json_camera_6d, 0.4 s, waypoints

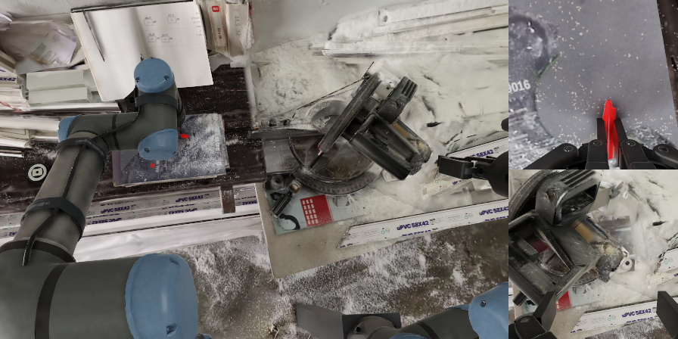R 389 -16 668, -7 -19 98, 100 1 8, 88. L -215 -100 1004, -5 28 96, 18 -94 29, 9. Camera 1030, 7 -29 -95
{"right": {"position": [0.389, -0.016, 0.668], "rotation": [0.025, -0.982, -0.186, 0.997, 0.011, 0.077], "gripper": 0.088}, "left": {"position": [-0.215, -0.100, 1.004], "rotation": [-0.982, -0.189, 0.002, 0.181, -0.940, 0.288], "gripper": 0.009}}

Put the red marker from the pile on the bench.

{"right": {"position": [0.389, -0.016, 0.668], "rotation": [0.025, -0.982, -0.186, 0.997, 0.011, 0.077], "gripper": 0.088}, "left": {"position": [-0.286, -0.094, 0.951], "rotation": [-0.946, -0.320, 0.043, 0.319, -0.904, 0.286], "gripper": 0.000}}
